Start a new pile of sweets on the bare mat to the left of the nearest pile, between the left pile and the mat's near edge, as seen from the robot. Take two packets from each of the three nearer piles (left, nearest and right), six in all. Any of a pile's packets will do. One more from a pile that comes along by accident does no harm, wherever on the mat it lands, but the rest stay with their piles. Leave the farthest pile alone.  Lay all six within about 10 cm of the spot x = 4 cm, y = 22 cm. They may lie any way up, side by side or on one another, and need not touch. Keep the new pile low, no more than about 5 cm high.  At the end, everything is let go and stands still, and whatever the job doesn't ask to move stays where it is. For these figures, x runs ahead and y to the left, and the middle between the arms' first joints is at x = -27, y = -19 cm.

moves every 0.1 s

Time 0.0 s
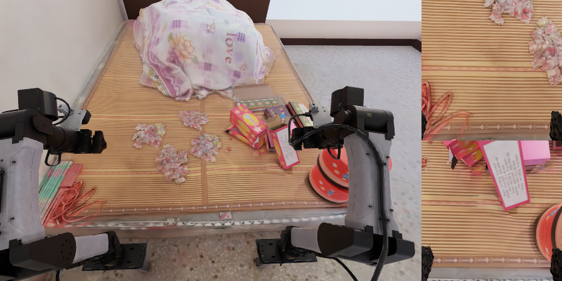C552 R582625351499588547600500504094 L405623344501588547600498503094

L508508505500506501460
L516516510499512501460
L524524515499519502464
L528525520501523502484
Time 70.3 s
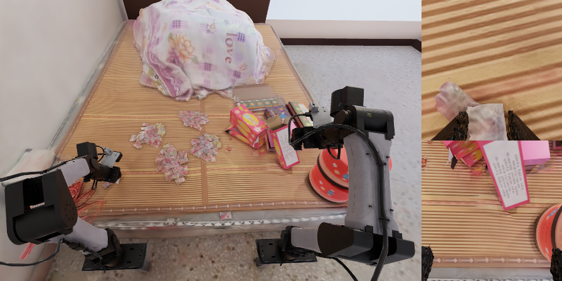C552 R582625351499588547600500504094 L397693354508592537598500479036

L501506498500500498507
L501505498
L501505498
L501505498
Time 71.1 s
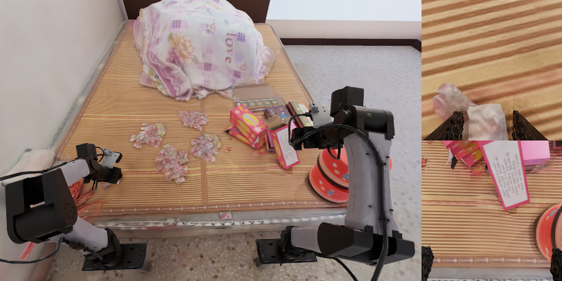C552 R582625351499588547600500504094 L397694354510592538598498479039

L501501498
L501501498
L501501498
L501501498
L501501498
L501501498
L501501498
L501501498
L501501498
L501501498
L501501498
L501501498
L501501498
L501501498
L501501498
L500490499
L500478500
L500463514500498500500
L501449529502497500500
L498451547505495501500
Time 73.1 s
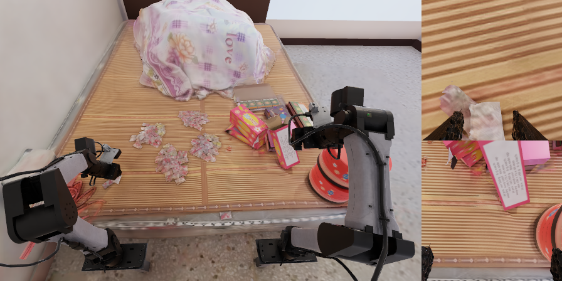C552 R582625351499588547600500504094 L398686357511592537598496480039

L499465552505494501500
L500485548501492500500
L498493532500492501500
L496490536502492502500
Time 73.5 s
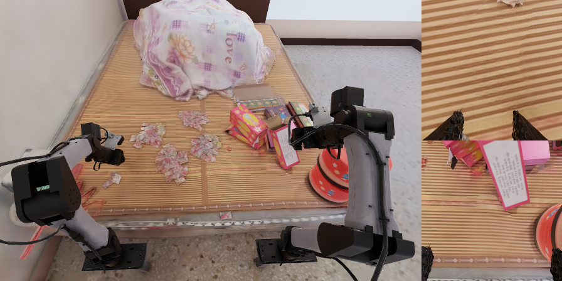C552 R582625351499588547600500504094 L400684369512592536598494484039

L494486543505492503500
L494486555506491504500
L495487544506493504500
L495487544506492503500
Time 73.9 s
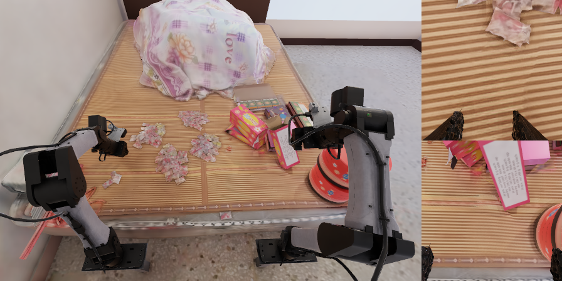C552 R582625351499588547600500504094 L400685380510592537599494488039

L493486547506492503500
L493486557507491503500
L495487545506493504500
L497489542505493503500
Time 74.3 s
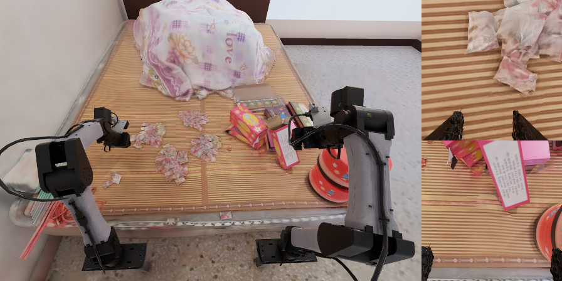C552 R582625351499588547600500504094 L400685393508591540600494493039

L496488541504493503500
L495487545505492503500
L495488539504493503500
L496489527504494503500
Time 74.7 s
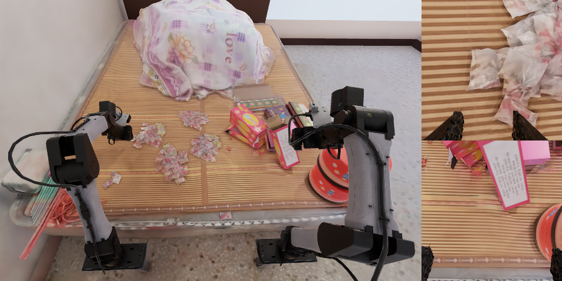C552 R582625351499588547600500504094 L400685404507591541600494497039

L495489524503495503500
L495489522503495503500
L495488524504495504500
L496489521504496504500
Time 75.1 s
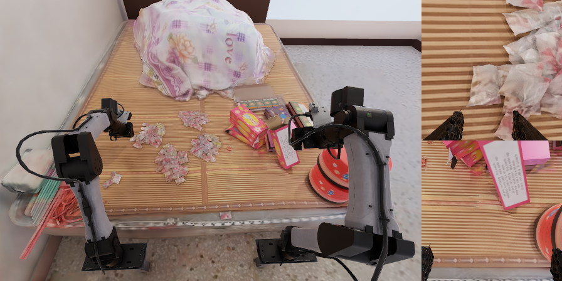C552 R582625351499588547600500504094 L400685408506591541600493499039

L496489519504496504500
L496488520504496503500
L495488520504496503500
L495488520505496503500
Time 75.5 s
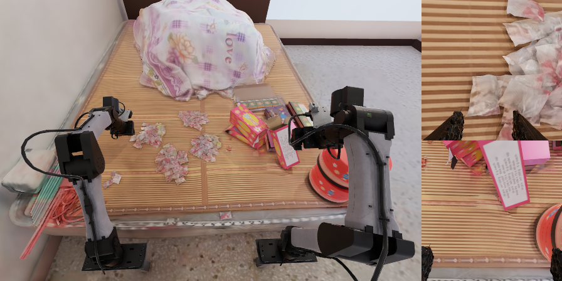C552 R582625351499588547600500504094 L400685411506591541600493501039

L496489517504497503500
L496489514504497504500
L496488513504498504500
L496488511504498504500
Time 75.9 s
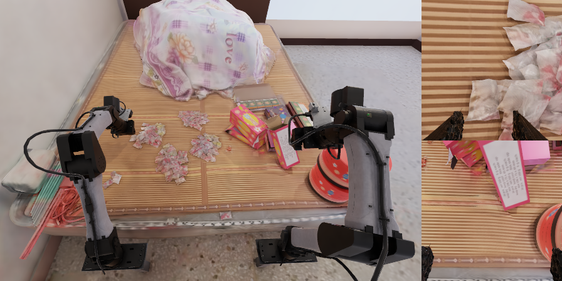C552 R582625351499588547600500504094 L400685412506591541600493501039

L495488512505498504500
L495488512505498504500
L496489511504498503500
L497492509504498502500
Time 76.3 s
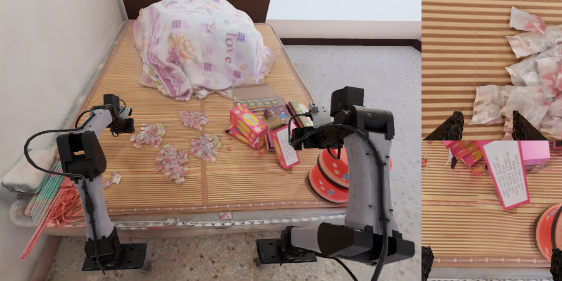C552 R582625351499588547600500504094 L399683413503590543600496502039

L498496505
L499500502
hold
hold
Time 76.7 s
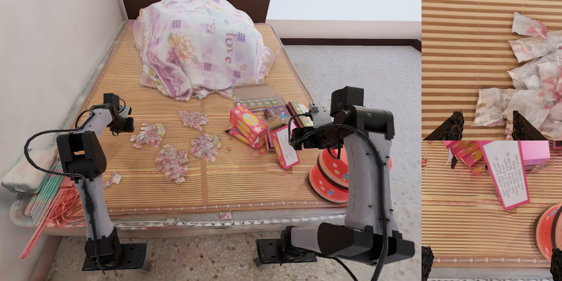C552 R582625351499588547600500504094 L399682414501590544600497504039

hold
hold
hold
hold
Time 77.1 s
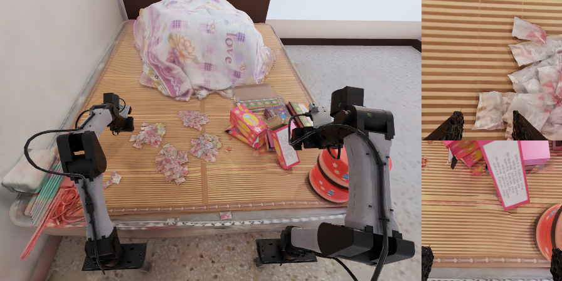C552 R582625351499588547600500504094 L398682415501589545600497504039

L501502499
L501502498
L501502498
L501501498
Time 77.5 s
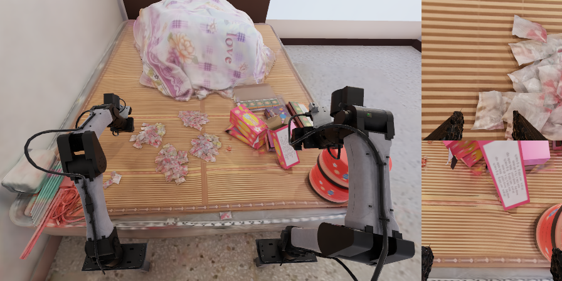C552 R582625351499588547600500504094 L399683415501590545600497504039

hold
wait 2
L500498500
L499504498499500501500
L498510496497499501500
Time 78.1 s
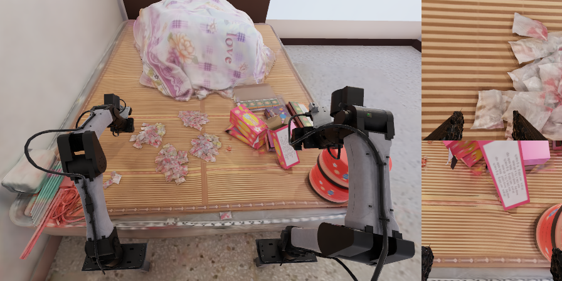C552 R582625351499588547600500504094 L399683414501590544600497504039

L497517494496499502500
L496523492494499502500
L497528492493499502500
L497529493493500501500
